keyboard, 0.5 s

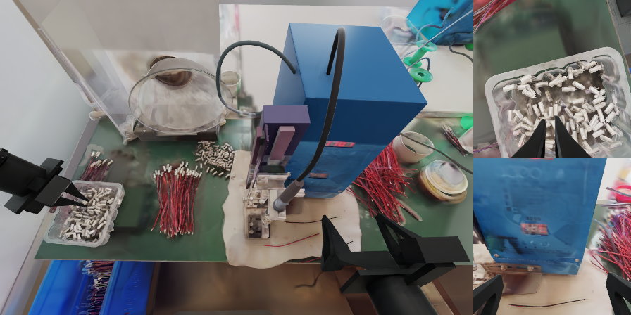R 200 326 56, -2 38 92, 100 -1 3, 89. L -325 415 113, 40 91 -13, -32 0 -95, 8. Camera 478, 2 88 47, 100 -2 0

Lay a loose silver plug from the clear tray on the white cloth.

R> x1 L> d5 f1 s14 q12 z4
